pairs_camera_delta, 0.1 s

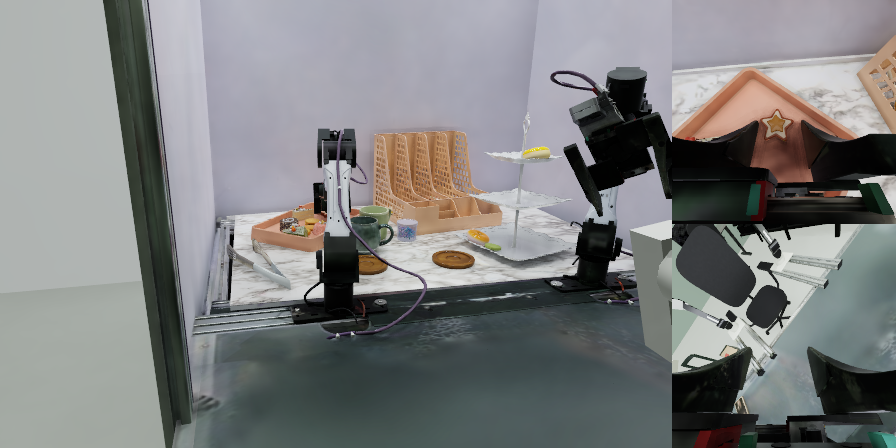R 450 -41 720, -39 58 -71, -73 28 63, 88. L -19 -45 1590, -10 6 99, 99 -4 11, 67. Camera 478, 0 -95 -30

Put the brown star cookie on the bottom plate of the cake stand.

R: position x=+0 y=+0 z=+0 rotation rx=+0.0 ry=+0.0 rz=-0.1 | L: position x=-1 y=+3 z=+0 rotation rx=-0.4 ry=-0.1 rz=+0.0 grip=-1
